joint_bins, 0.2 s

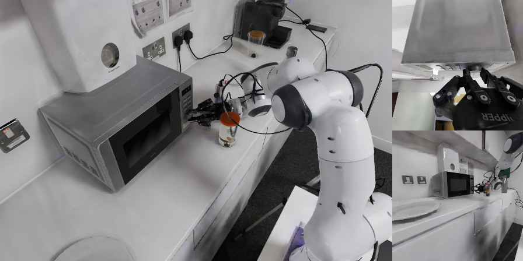R joints -31 34 -11 -108 93 79 132, 621 -168 88, 58 81 7, 0 9 -100, 33. Camera 149 442 769, 42 -57 -70, -81 -58 -1

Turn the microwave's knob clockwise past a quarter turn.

128 128 127 128 127 127 128 133
